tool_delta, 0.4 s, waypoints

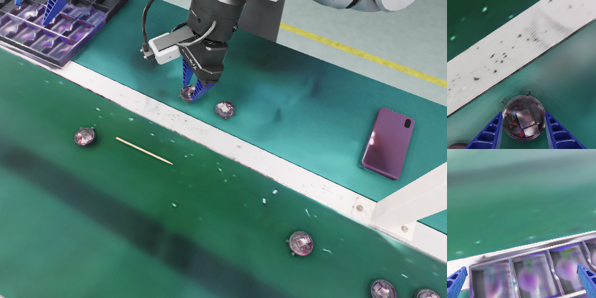R -431 435 568, -52 57 -64, -78 1 63, 103. L -72 509 402, -36 91 -21, -50 0 87, 41. Camera 535, 0 89 45, 100 -1 0

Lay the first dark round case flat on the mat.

L492504505500499500487
